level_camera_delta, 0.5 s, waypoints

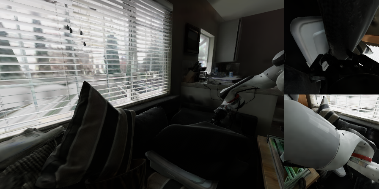R 560 468 860, -74 52 -43, -39 -85 -36, 69. Camera 858, 0 22 98, 100 2 0

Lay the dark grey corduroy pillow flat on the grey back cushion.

R466529483501501498499
